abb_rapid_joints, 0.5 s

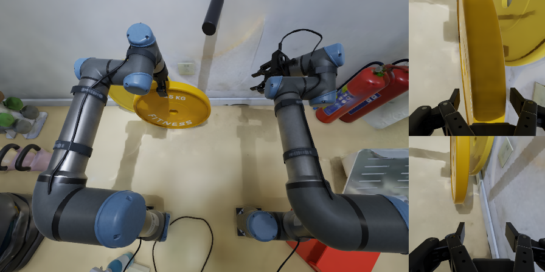R joints -91 -97 -86 -68 132 -82, 604 -278 428, 27 65 -71, 96 -13 24, 61. L joints -95 -98 -75 -85 91 -96, 589 130 406, 20 0 -98, 98 1 20, 74. Camera 73 -65 1026, 40 1 -92, 1 -100 -1
T_ROB_R: MoveAbsJ [-91.1,-96.7,-86.3,-67.6,131.5,-82.4], vmax, fine, tool0;
T_ROB_R: g_MoveTo 60.6;
T_ROB_L: MoveAbsJ [-94.6,-98.1,-75.4,-85.2,91.4,-96.0], vmax, fine, tool0;
T_ROB_L: g_MoveTo 73.6;

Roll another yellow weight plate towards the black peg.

T_ROB_R: g_MoveTo 60.2;
T_ROB_L: MoveAbsJ [-92.2,-96.9,-69.8,-92.0,89.8,-94.0], vmax, fine, tool0;
T_ROB_L: g_MoveTo 73.5;
